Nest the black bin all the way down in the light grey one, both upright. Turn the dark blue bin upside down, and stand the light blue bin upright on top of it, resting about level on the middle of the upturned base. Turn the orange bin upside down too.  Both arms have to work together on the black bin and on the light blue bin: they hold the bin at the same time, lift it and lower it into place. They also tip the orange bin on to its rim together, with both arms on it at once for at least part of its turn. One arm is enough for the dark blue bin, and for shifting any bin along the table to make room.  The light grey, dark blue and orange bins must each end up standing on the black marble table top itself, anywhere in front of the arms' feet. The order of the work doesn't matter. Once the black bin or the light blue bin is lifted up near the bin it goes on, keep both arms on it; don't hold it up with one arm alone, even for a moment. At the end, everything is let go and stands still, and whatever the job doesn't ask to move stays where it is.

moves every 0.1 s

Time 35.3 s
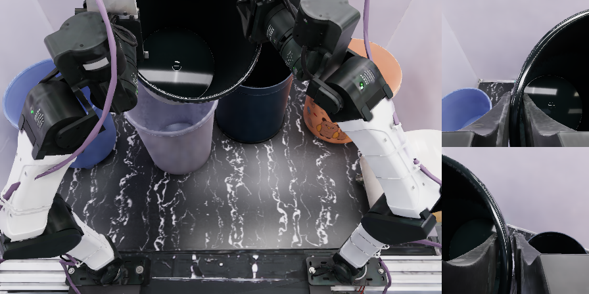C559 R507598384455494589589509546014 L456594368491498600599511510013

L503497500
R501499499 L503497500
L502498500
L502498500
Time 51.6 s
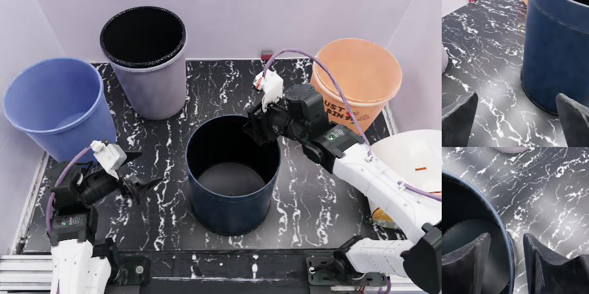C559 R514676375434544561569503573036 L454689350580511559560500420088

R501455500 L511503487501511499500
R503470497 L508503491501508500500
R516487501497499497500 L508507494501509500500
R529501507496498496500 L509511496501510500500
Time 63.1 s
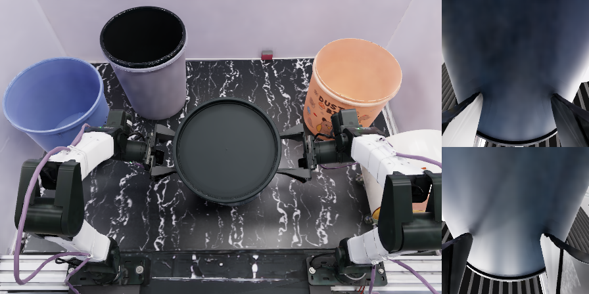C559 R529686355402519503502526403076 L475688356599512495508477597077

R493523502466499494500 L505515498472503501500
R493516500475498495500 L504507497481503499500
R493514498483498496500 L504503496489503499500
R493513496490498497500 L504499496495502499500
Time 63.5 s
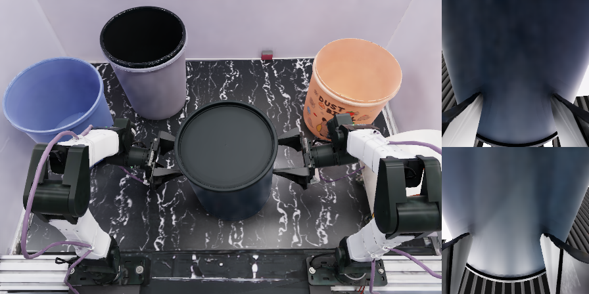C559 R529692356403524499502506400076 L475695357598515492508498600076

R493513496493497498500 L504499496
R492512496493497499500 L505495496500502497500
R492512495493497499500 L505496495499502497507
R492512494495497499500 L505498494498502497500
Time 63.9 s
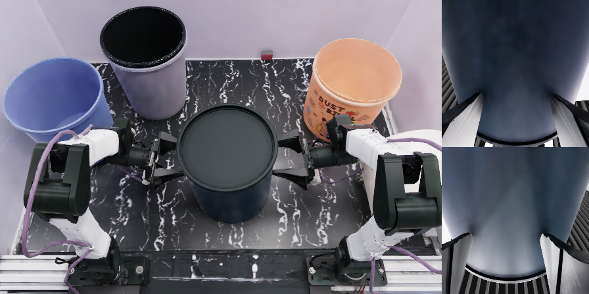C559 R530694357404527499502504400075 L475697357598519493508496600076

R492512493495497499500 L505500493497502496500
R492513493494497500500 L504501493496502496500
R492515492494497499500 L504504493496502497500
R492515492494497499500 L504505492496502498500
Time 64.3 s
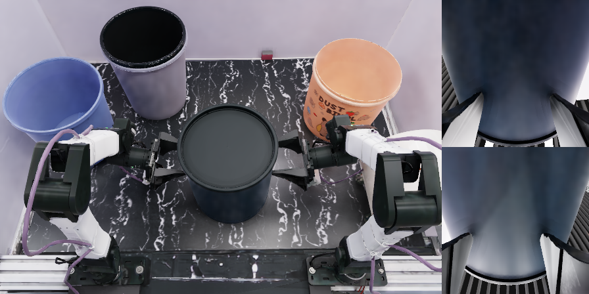C559 R530696357404528499502503400075 L475698358598518493508496600075

R492513492495497499500 L504504492496502498500
R492510491496497500500 L503504492496502499500
R492509491496497500500 L504503492496503499500
R491507491496497501500 L504503491496503499500
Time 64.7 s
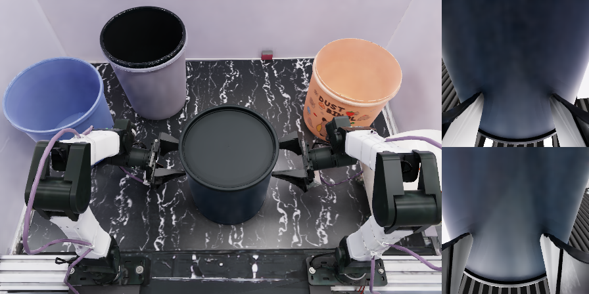C559 R530698357404529499501502400075 L475698358598516493508497600074

R500500500500500500500 L500500500500500500500
R500500500
hold
R498499499
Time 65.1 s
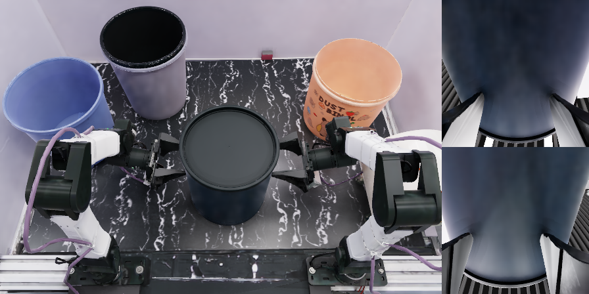C559 R530698357405530500501502400075 L475698358598516493508496600074

R498499499
R498499499
R498499499
hold
R508499500500504501500 L494500499499497500500
R517499500500508501500 L488500499499495500500
R519494499503508495500 L482497486504493500500
R518491497505506490500 L478494472508492499500
R511492495504503489500 L481493470509493499500
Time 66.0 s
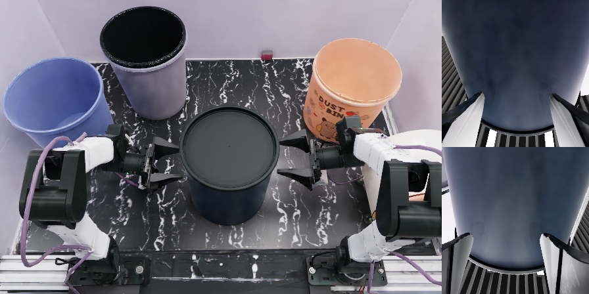C559 R534694358406532507495508400075 L472697353598517499503493600073

R509493492505500483500 L484489466514494499500
R511493489506500479500 L487489464517495500500
R511496490504500481500 L489494469513496500500
R513496484506499479500 L491490471516497502500
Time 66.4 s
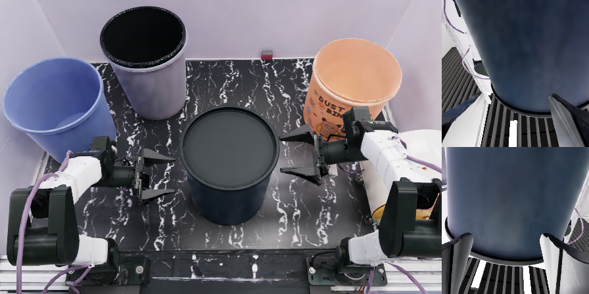C559 R535689356411544510498518402075 L468693344598518506499476597073

R514499479506499476500 L493489474519498503500
R515500473507497473500 L493486475522500505500
R515498469509496472500 L494483476524501506500
R514502467509494473500 L496483483523503507500
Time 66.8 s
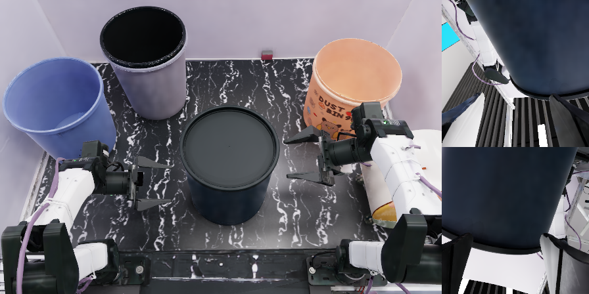C559 R538684350421559514504529404075 L467689336597521510501455589073

R513507467508493473500 L496481490525504508500
R510510468507492473500 L496479497527504509500
R510510470507491473500 L496481500527505509500
R509510473508491473500 L496485504527506510500
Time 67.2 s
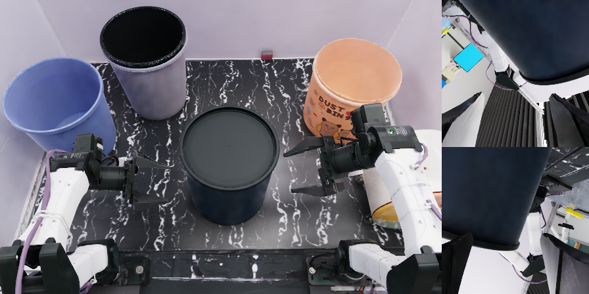C559 R538682340433573515520536409075 L467683335596527511509435575073

R510510475508492474500 L496487507527506510500
R509511478509492474500 L496489511527507511506
R510510481509492475500 L495492514527507511500
R509510484510493475500 L494494517527507512490
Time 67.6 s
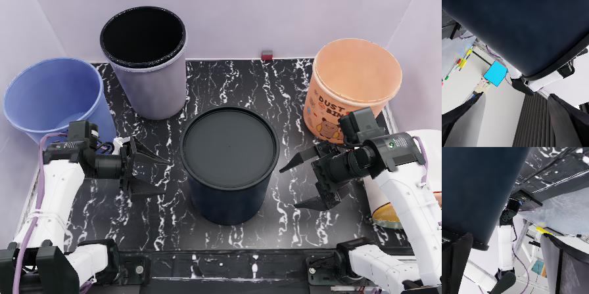C559 R537682331446583514540540418075 L465680338593533514520420556069

R509510487510494476500 L493495519528508512493
R508511489511495476506 L491496521528507512487
R507510492513495477506 L489496523529507512492
R505509495514496477508 L487497524529507512487
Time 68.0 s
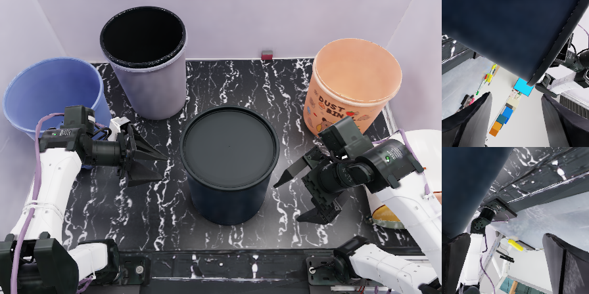C559 R535683324459590516559539429081 L463679344590540518532412534055

R504508498516496478500 L484497525529507513492
R503507501518497479505 L482497526530506513489
R502507504519498480500 L479498528529505513493
R499507507521498482500 L476499529530504514493
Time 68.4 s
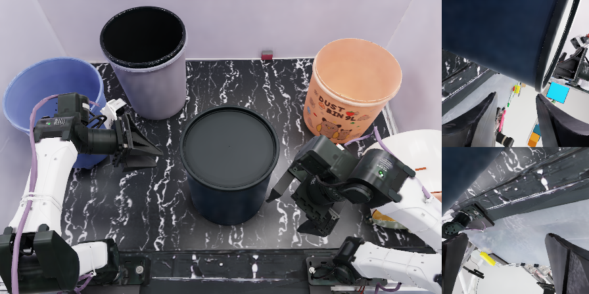C559 R532683318469593522574538445086 L460678350586545524544410509043

R497506510522498483500 L475499531530505514500
R494505512524498484500 L473498532530505515500
R492504513525498485500 L472498533531505515500
R490504515526498486500 L470497534532505516500
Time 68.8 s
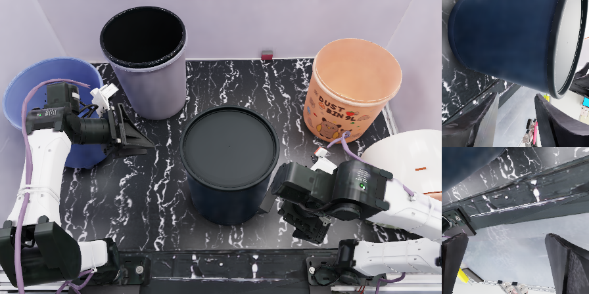C559 R528685314478592533585534460086 L453678357582548532554417487041

R488503516527498486500 L469496534532505516500
R487502518528498487500 L467494534532505517500
R484501518529497488500 L467492534532505517500
R483502519529496488500 L466489532531505518500
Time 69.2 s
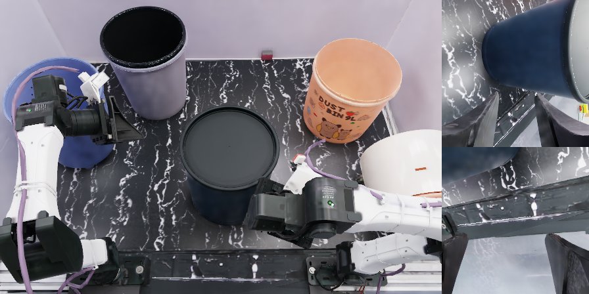C559 R522687313485587546592529475086 L446677365576550541564431465041

R481501520530495489500 L466487530531505519500
R479501522530495489500 L465483528530504520500
R477501523530494490500 L465481526530504520500
R475501525530494490500 L464479524529504521500
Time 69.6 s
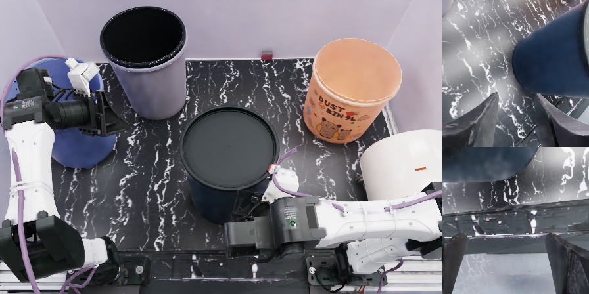C559 R516691313490579560597521488086 L438673371570550551572452449041

R473501526530493491500 L463478523529504521500
R472500527530493491500 L462478522528504521500
R474499527528492492500 L463480521525504520500
R478496526526493493500 L468483518521503518500
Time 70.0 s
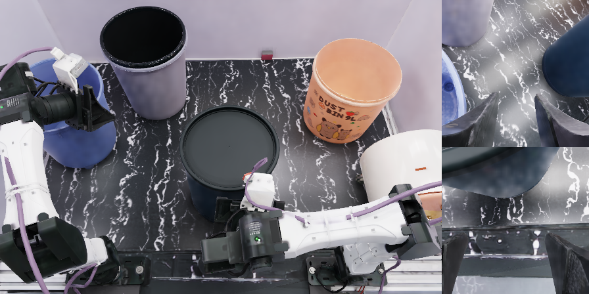C559 R508695316494569572599512497086 L429667375563548561576477439041

R482493524523494495500 L471487517518503515500
R485492523521495496500 L474491515515502513500
R487491521519496496500 L476492514513502511500
R489492519518496496500 L479492513512502510500
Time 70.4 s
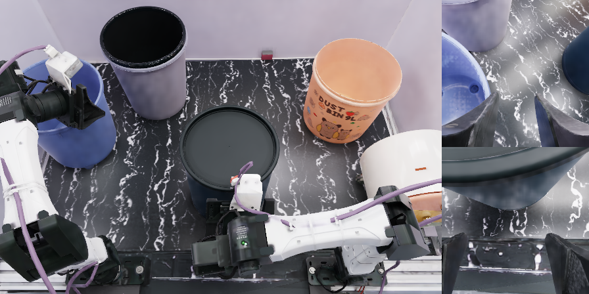C559 R505695319493563578600508502086 L423666378559548565577490437041

R490492518517497497500 L481491513511502508500
R492492518516497497500 L481491512510501508500
R492492518516498497500 L481491512510501507500
R492492518516498497500 L482491511510501507500
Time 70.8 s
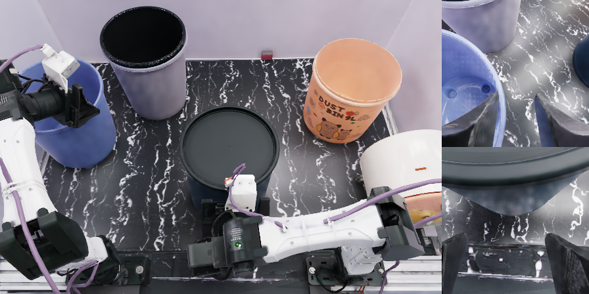C559 R503696320493560580600505505086 L420665379557548567577497436041

R493492517515498497500 L485492510509501506500
R495492515514498498500 L488492509508502505500
R497490514513499499500 L491492509507502504500
R497491513512499499500 L491493508506501503500
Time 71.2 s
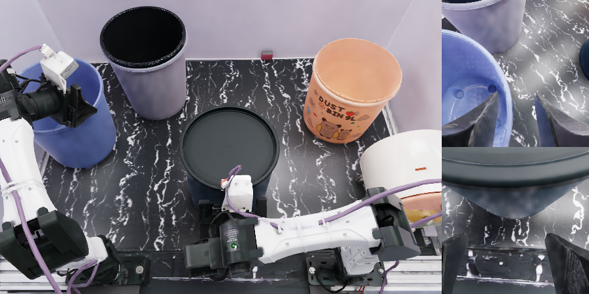C559 R502696321493558581600504506086 L419665380556548568576501435041

R498491514512499499500 L492493507505501502500
R498491514512499499500 L492493507505501502500
R498492512511499499500 L493494507505501502500
R499493510509500499500 L497495504504501501500
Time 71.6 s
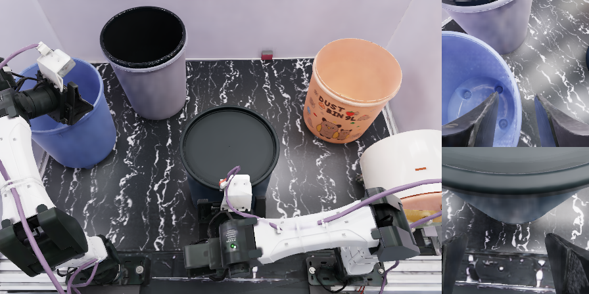C559 R502695323492554584600503507086 L416664381555547569576505436041

R500495508507500499500 L500497502
R501495506505500499500 L501498500
R501496504503500500500
R501498502
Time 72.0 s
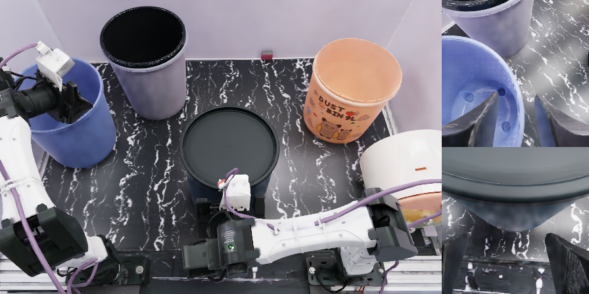C559 R501694324492549587600502508086 L416663382556545570576506435041

hold
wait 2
R502501504500502500500
R503502509500504500500
R504503516500506500500
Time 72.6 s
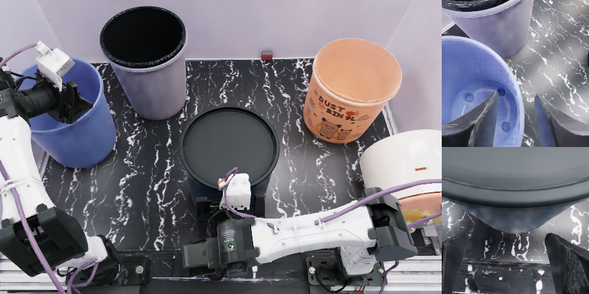C559 R502694325493549587600502506086 L417663382556545570576506435041

R504504522500507500500
R502504529500506500500
R500504534499504499500
R499504541500503499500 L501514500
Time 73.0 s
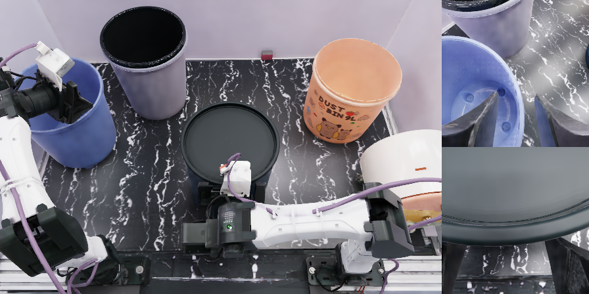C559 R502695334500549587600502499086 L416663382556545570576506435041

R500502546 L501527500
R499500538 L501532500
R498497538499499501500 L501535501
R496495539 L499533503501500500500
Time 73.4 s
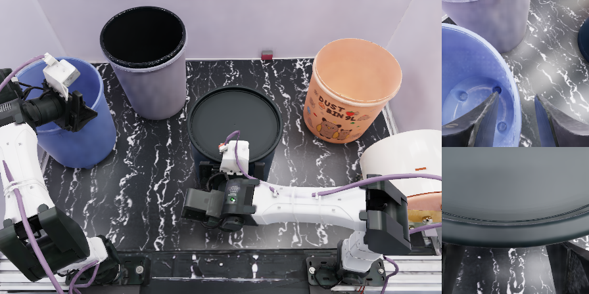C559 R504696347505548587600498496086 L417672381556546569576505435041

R495496539499499503500 L500532503
R495497542499499504500 L500522502502499500460
R493498542499498504500 L500510502502499500460
R492499540498497504500 L500502502502499500473
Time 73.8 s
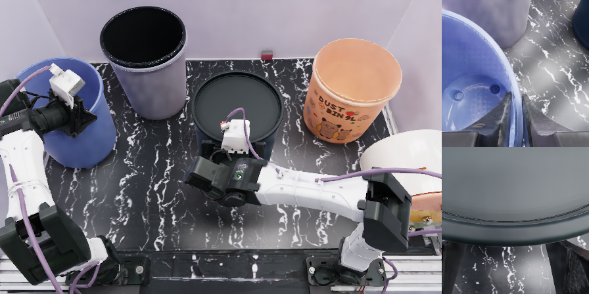C559 R505695360507548588600498493086 L417679382556546569576504435011

R491500543498496504500 L501501501501500500490
R490502544498496504500 L501501500502500500490
R488503543498495504500 L501501500502500500490
R487502545498495505500 L501502500
